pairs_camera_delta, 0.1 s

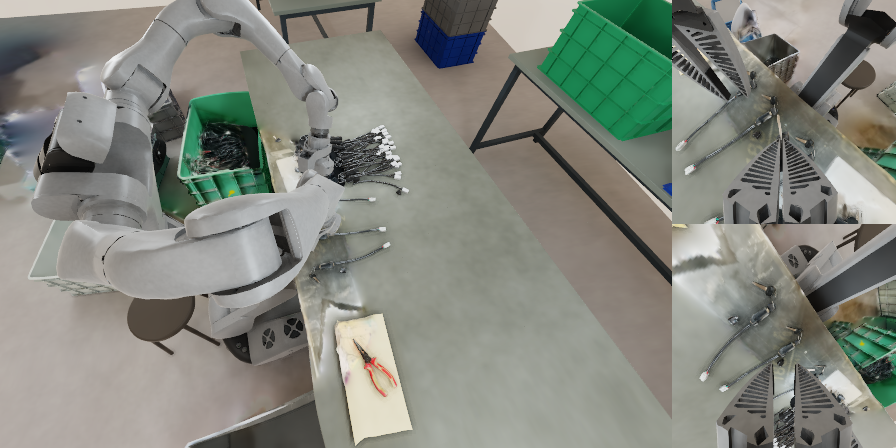R -42 17 944, -1 20 98, -90 -43 8, 36. L -76 -85 1022, -10 79 60, -90 -33 29, 0. Camera 949, 1 -51 -86

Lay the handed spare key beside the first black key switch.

R: position x=-1 y=-7 z=-8 rotation rx=+3.0 ry=+0.3 rz=-5.2 grip=+1 | L: position x=+13 y=+21 z=-10 rotation rx=-0.9 ry=-4.2 rz=-3.3 grip=-1
